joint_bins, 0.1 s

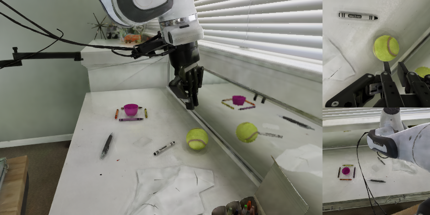R joints 12 5 -16 -127 -1 144 62, 590 -40 144, 21 -4 -98, 88 44 17, 19. Camera 286 -483 344, 40 84 -37, 90 -43 0

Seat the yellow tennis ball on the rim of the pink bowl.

127 132 129 128 130 131 127 174
